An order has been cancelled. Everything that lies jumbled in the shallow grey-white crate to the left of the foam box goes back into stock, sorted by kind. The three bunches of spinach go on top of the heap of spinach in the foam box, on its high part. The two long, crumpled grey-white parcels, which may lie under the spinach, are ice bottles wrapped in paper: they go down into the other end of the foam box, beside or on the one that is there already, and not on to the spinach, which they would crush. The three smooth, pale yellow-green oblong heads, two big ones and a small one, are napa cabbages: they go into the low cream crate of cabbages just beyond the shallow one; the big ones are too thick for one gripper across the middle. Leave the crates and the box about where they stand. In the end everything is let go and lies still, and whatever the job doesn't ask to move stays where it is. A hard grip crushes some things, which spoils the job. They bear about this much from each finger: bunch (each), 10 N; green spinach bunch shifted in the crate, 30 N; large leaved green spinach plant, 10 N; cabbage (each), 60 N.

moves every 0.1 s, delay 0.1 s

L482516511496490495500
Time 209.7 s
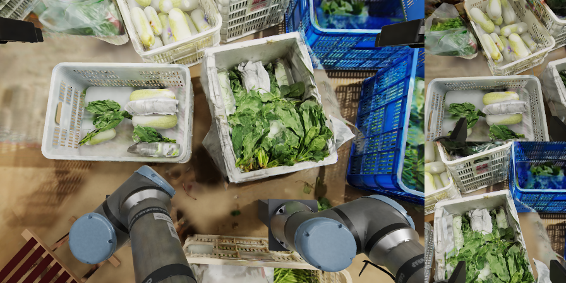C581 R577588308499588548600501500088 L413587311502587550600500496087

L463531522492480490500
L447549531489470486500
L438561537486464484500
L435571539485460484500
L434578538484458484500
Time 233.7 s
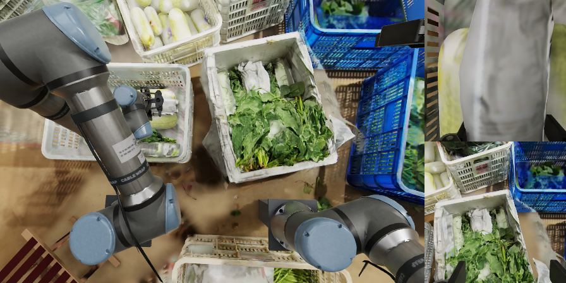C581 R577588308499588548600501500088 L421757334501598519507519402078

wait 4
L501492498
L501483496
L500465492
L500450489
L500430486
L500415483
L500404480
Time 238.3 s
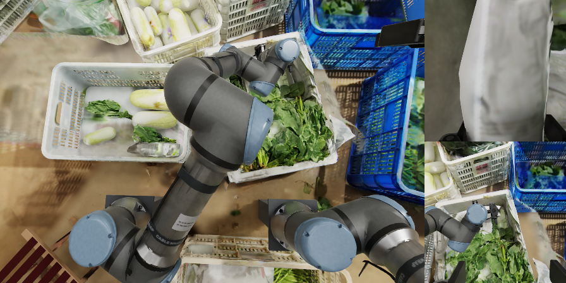C581 R577588308499588548600501500088 L545739377486593533519535408078

L499512502
L499507501
L500504501
L500503501
L500502500
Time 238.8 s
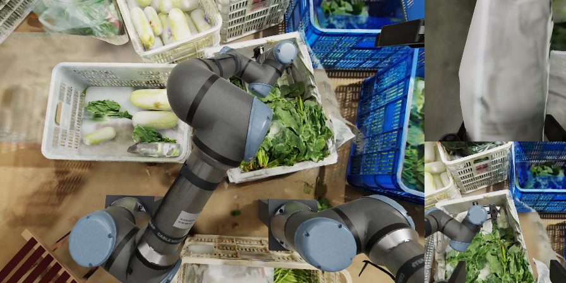C581 R577588308499588548600501500088 L544742378486593533519535408078

hold
hold
hold
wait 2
L500500500500500500514
L500499500500500500509
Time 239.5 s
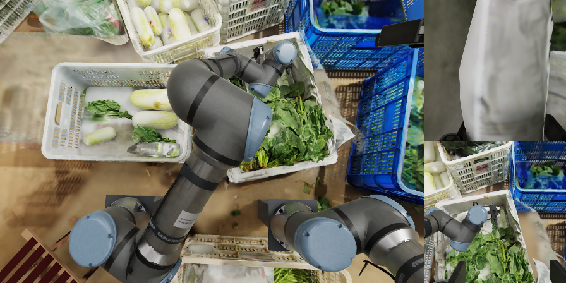C581 R577588308499588548600501500088 L544743378486593533519535408078

L500499500500500500509
L500499500500500500509
L500500500500500500508
hold
hold
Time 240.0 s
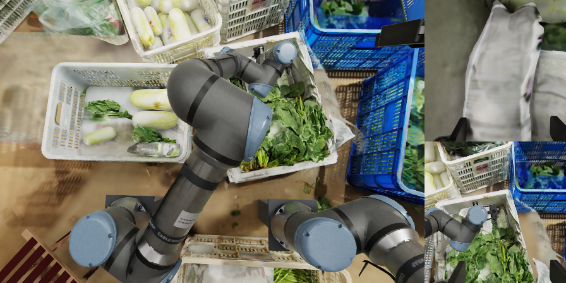C581 R577588308499588548600501500088 L544743378486593533519535409087

hold
hold
L504474491
L508449482
L509424472
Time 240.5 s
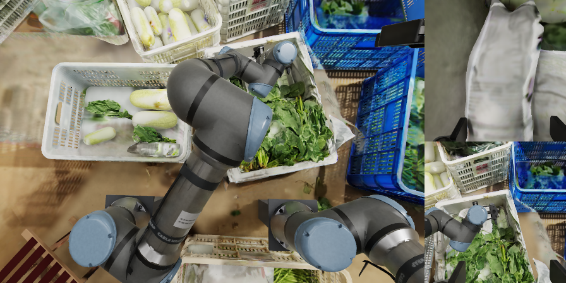C581 R577588308499588548600501500088 L544741377486593533519535408087

L509408465
L494407462501496500500
L480409461501492499500
L460426464502481497500
L444441468503471495500
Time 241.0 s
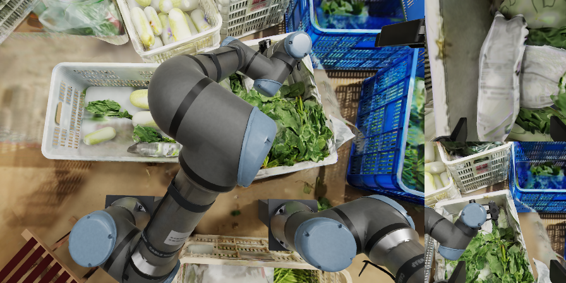C581 R577588308499588548600501500088 L544716368485593533522536409087

L425460473504463494500
L410474477505458493500
L400484479505455492500
L393491481506454492500
L390494481506453492500
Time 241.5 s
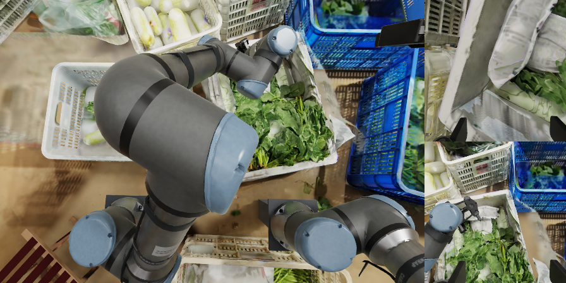C581 R577588308499588548600501500088 L522704360479593530555536425087

L388496481506453492500
L387497481505453492500
L387497481505453492500
L387497481505453492500
L387497481505453492500
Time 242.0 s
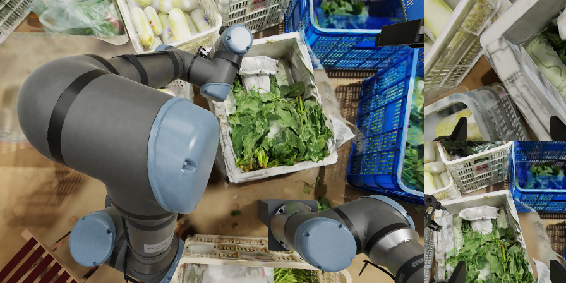C581 R577588308499588548600501500088 L488702355474594523586534463087

L387497481505453492500
L387497481506453492500
L388497481506453492500
L388498481506453492500
L388498481505453492500
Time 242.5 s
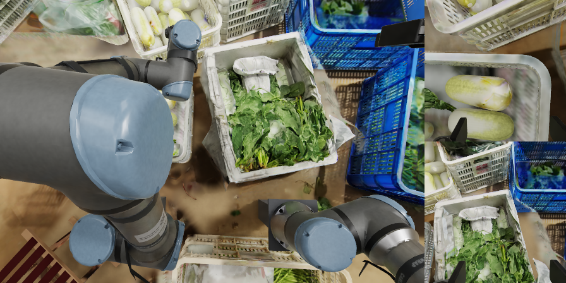C581 R577588308499588548600501500088 L454701350472595515596527510087

L388498481505453492500
L388498481505453492500
L388497481505453492500
L388497481505453492500
L388497481505453492500
